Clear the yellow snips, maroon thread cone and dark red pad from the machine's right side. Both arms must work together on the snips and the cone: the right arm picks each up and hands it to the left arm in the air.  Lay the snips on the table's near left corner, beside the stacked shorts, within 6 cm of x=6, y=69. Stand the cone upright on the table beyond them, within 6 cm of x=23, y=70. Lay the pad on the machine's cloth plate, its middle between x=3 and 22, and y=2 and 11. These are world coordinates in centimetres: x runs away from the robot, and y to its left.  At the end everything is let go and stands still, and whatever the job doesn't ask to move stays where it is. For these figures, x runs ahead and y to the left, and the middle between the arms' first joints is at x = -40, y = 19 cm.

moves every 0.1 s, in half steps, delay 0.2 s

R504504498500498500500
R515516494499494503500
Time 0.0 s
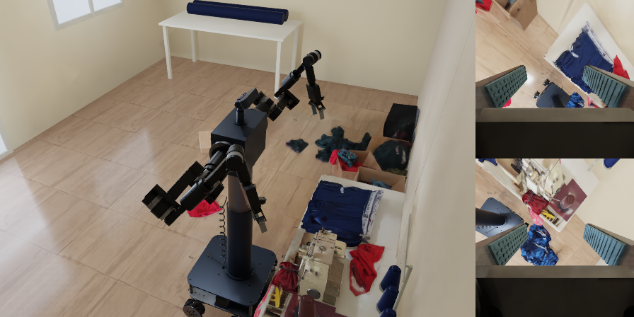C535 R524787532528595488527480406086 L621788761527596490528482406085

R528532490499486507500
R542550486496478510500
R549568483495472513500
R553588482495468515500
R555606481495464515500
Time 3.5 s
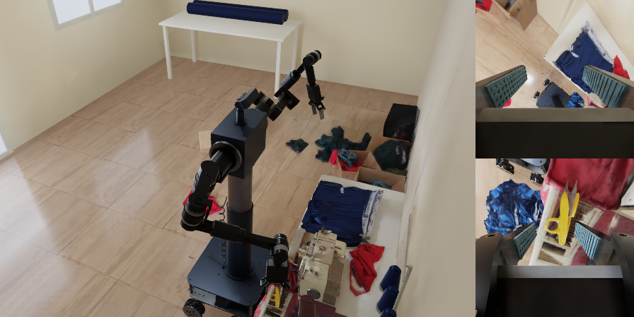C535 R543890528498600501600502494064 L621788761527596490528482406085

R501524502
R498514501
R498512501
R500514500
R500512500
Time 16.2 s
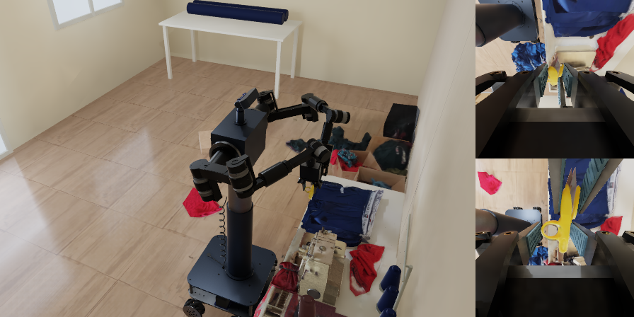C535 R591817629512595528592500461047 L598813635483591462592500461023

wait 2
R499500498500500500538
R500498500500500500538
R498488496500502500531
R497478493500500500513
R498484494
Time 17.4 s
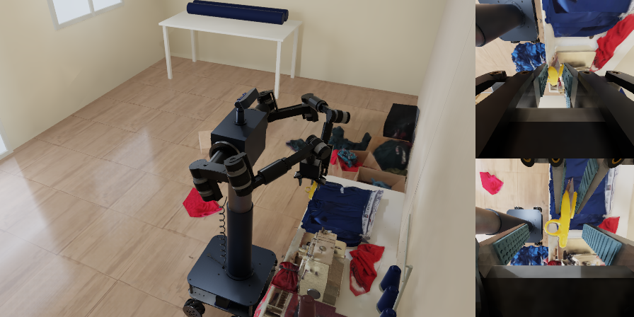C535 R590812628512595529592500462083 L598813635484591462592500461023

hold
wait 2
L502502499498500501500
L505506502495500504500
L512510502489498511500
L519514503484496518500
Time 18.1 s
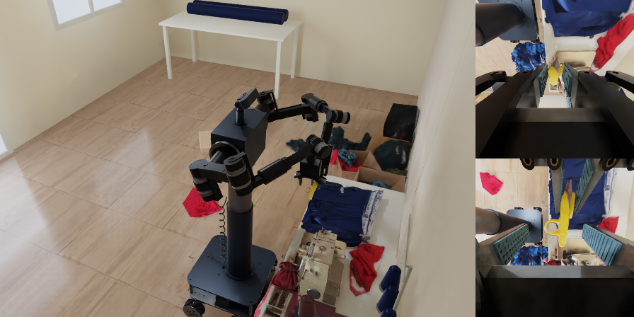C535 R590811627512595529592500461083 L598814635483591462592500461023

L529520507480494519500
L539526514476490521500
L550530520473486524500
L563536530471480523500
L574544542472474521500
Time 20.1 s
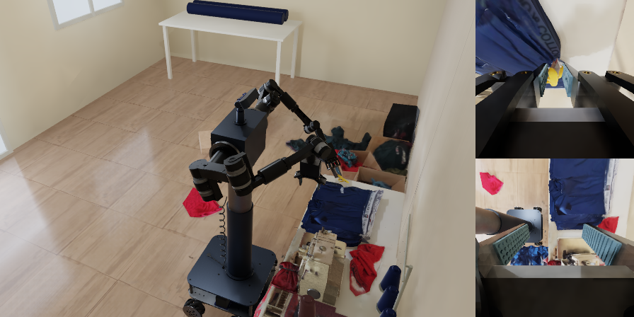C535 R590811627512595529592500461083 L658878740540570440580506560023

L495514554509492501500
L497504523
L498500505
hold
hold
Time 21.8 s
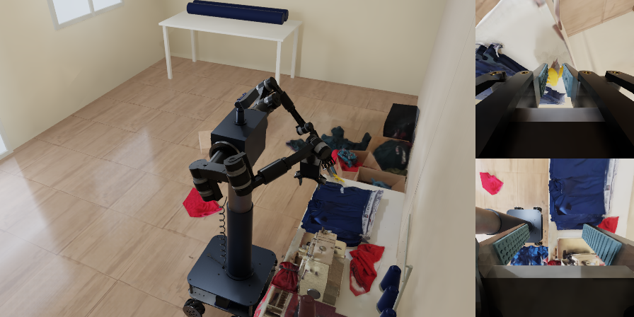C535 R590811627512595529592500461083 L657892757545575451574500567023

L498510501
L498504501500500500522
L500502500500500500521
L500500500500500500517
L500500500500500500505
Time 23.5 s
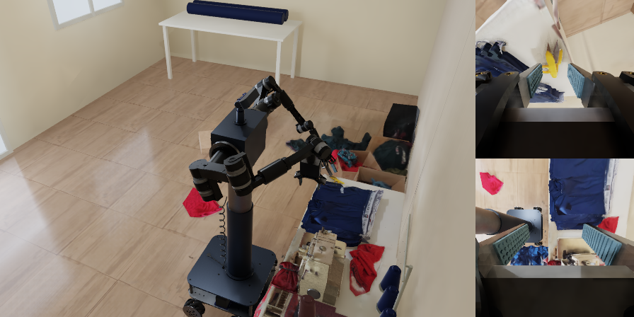C535 R590811627512595529592500461083 L656888758545575451574500567047

L499482503499502498514
L497476503
L500482504
L499494503
hold
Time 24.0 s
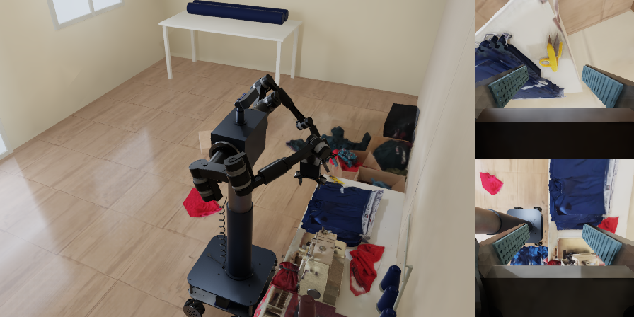C535 R590811627512595529592500461083 L655883758545574450574500567082

hold
hold
R506502489
R521508458499502498500
R539516414498502494500
R555526368493502494500
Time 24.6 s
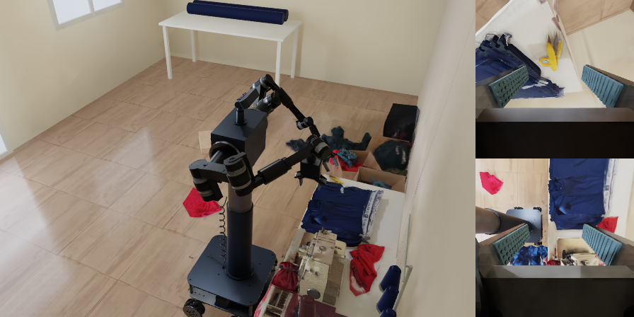C535 R591811625512595528592499462083 L655882759545574450574500567082

R555540329491504495500
R543556295490504496500
R523572267485506500500
R495584252483506505500
R463592249484504509500
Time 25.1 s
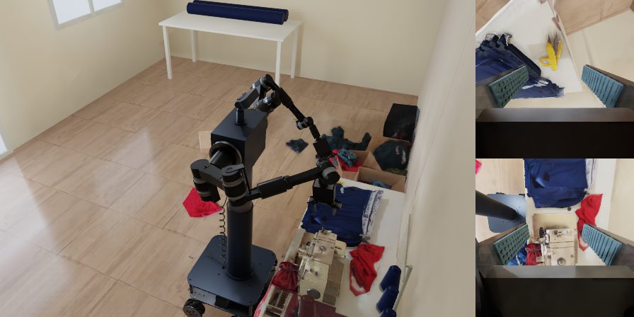C535 R603821583518596520592491461083 L655882759545574450574500567082

R433596255484504513500
R409592276485504515500
R396582307485504517500
R399566343489502515500
R417550387493500514500
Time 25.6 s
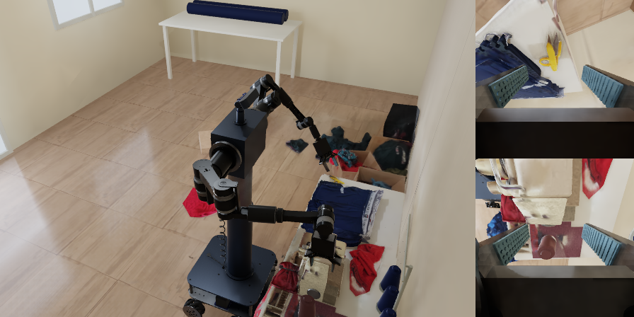C535 R589845521508600505592494461083 L655882759545574450574500567082

R446530434497502508500
R479510476
R496502495
hold
hold
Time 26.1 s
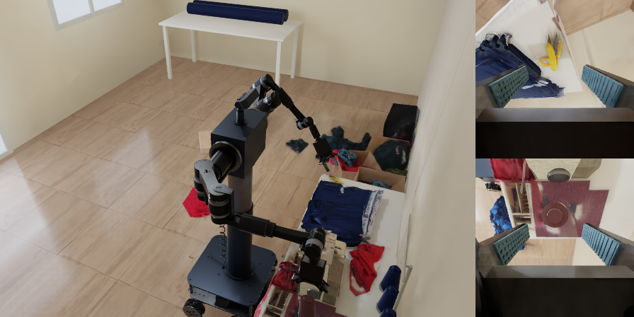C535 R574854500500600501592500461083 L655882759545574450574500567082

hold
R501504502
R502510504
R503518507
R504522509
R502524510
R502526510
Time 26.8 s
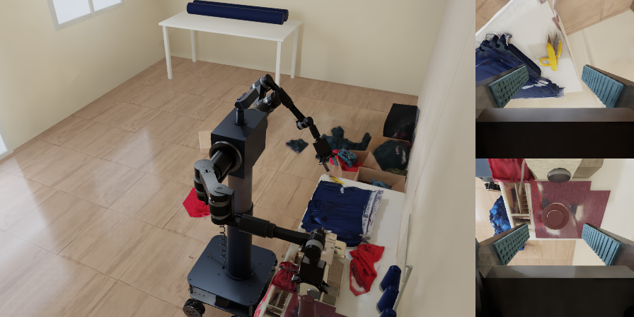C535 R574856501500600501592500461083 L655882759545574450574500567082

R502526510
R504526509
R502526506
R500528504
R499528503
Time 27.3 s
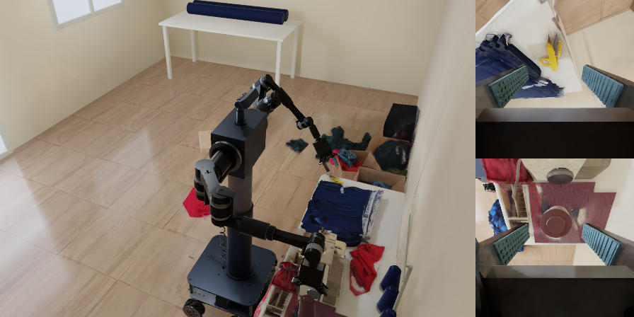C535 R575863504500600501592500461083 L655882759545574450574500567082

R501528502
R500528500
R500526500
R500526500
R501528502
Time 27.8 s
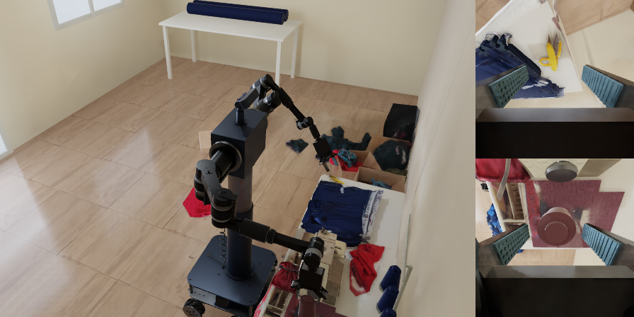C535 R575870504500600501592500461083 L655882759545574450574500567082

R500522500
R498516501
R500508500498500501493
R500502500498500501493
R500500500500500500486
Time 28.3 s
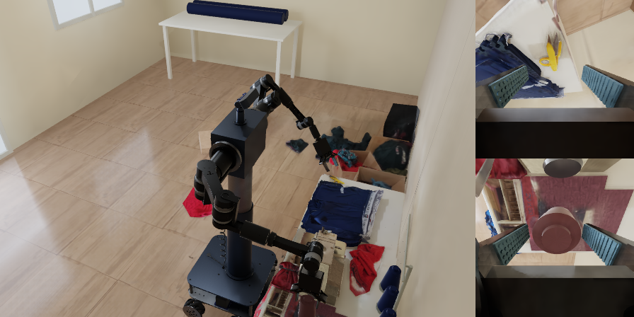C535 R575875504500600501592500460082 L655882759545574450574500567082

R500500500500500500486
R500500500500500500486
R500500500500500500486
R500500500500500500493
R500500500500500500493
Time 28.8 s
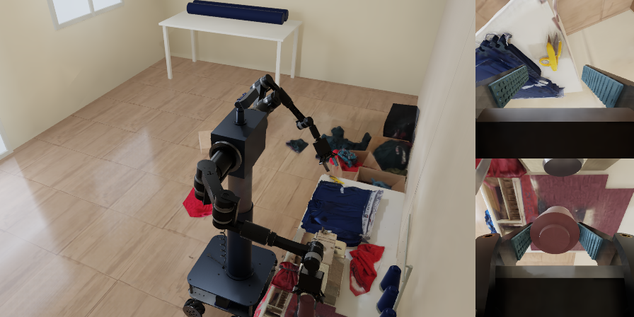C535 R575875504500600500592500461066 L655882759545574450574500567082

R500494500500500500493
R500486500
R501480497
R502474495
R503474492
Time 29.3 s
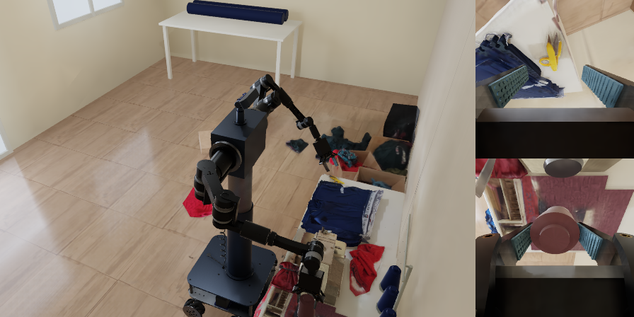C535 R575874504500600500592500461066 L655882759545574450574500567082

R505476491
R507476491
R507476491
R505478491
R503482492
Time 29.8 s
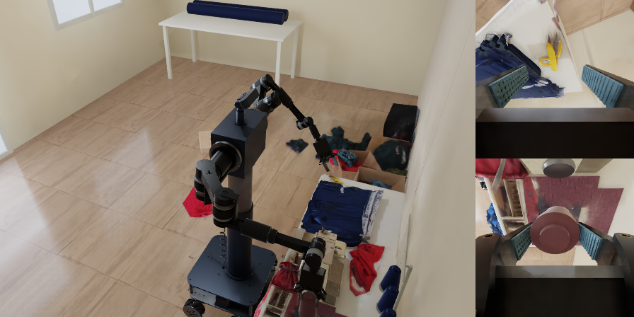C535 R576868502500600500592500461066 L655882759545574450574500567082

R503490497
hold
hold
hold
hold
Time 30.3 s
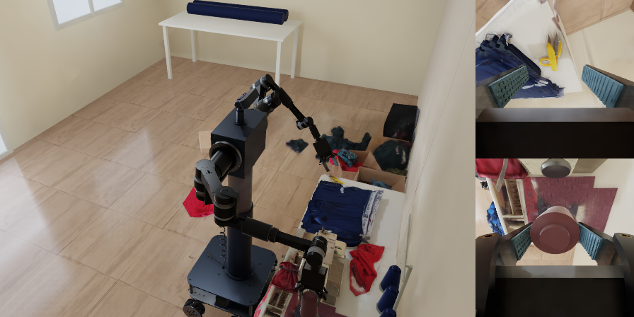C535 R577865501500600500592500461066 L655882759545574450574500567082

R501468506502500499490
R498390520506502498490
R489308540509502496490
R469270550510500493490
R456290549508498494490
R462362533505498496490
R482444514
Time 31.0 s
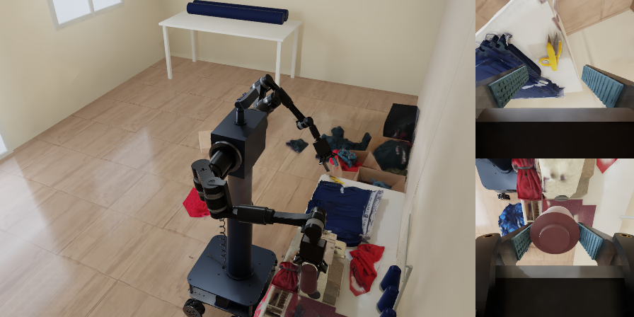C535 R571821511503600508592501461066 L655882759545574450574500567082

R496488502
hold
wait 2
R512500512
R541494546499500498490
R576490596499500494490
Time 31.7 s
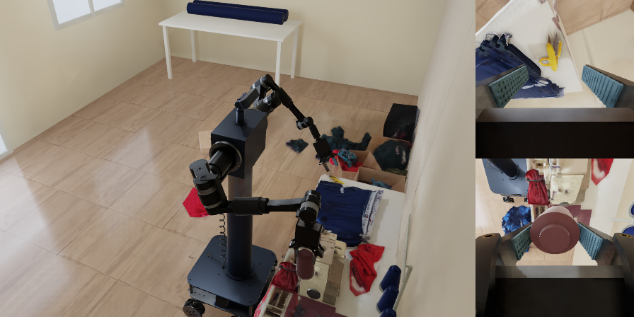C535 R569813513504600508592500461066 L655882759545574450574500567082

R601488646502498490490
R611488690504496490490
R603490728505496491490
R583494756508496492490
R555502768511494495490
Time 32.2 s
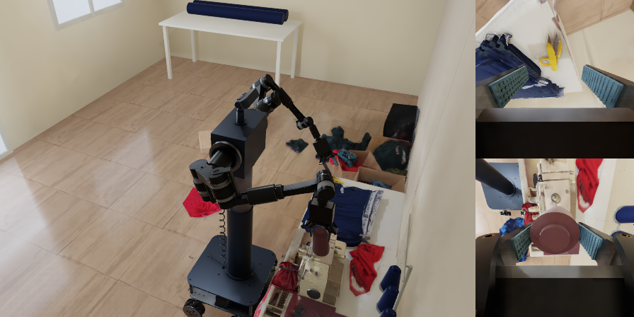C535 R591811548510599510591495459066 L655882759545574450574500567082

R523508764513494499490
R496512747513496501490
R478514709512496503490
R472512655509498505490
R481508593
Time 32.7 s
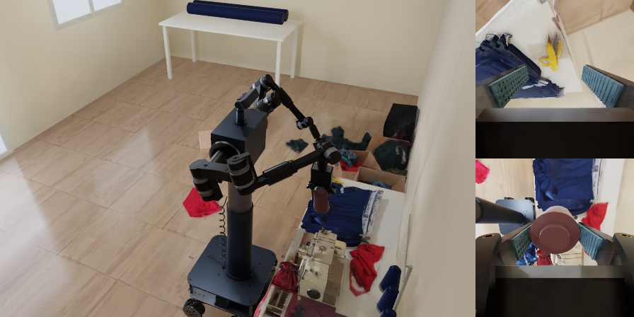C535 R600812613512597521592498460066 L655882759545574450574500567082

R491504536
R499500507
hold
hold
hold
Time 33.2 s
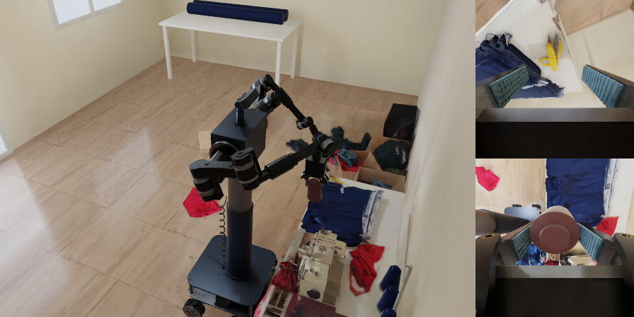C535 R596814631510597524592500461066 L655882759545574450574500567082

L503496486
L503486446492506501500
L505470394483516501500
L504450346476524499500
L496430311473530498500
L481410286472538501500
L460390273472546501500
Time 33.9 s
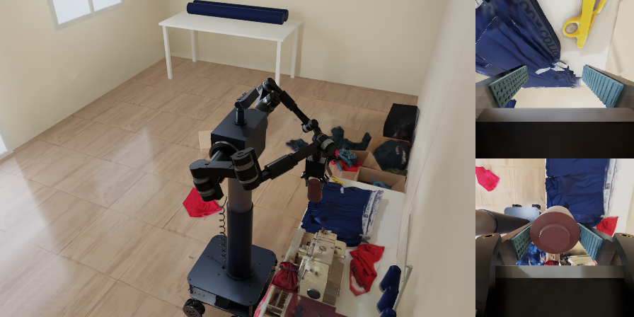C535 R596814631510597524592500461066 L656874733537566435582509556082

L441376273475550498500
L418370285481552497500
L400372306491554495500
L388378333498556490500
L382392361505554487500
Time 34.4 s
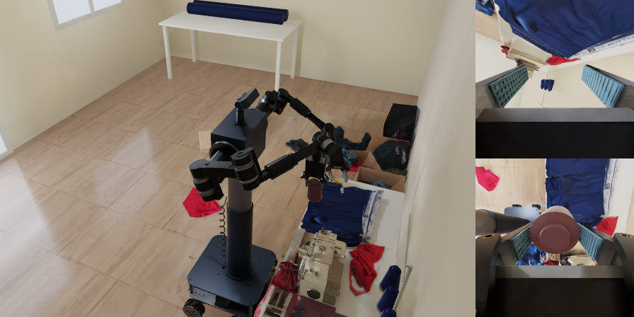C535 R596814631510597524592500461066 L641844676504551414597518515082

L385410388511548485500
L393426413516540482500
L407444435518534481500
L424460454517528480500
L442472470516520482500
